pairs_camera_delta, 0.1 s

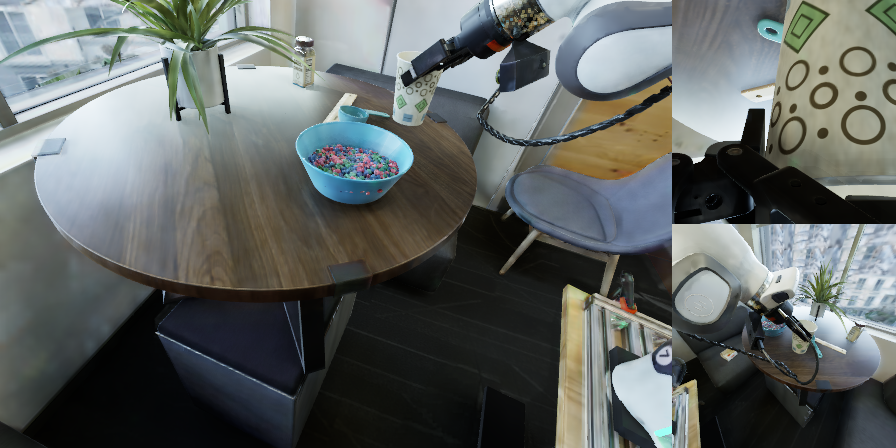R 150 -269 595, -55 16 82, -72 42 -56, 83. Camera 303, 10 -74 -67

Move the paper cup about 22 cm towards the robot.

position x=+14 y=+22 z=-1 rotation rx=+0.1 ry=+0.0 rz=+1.5
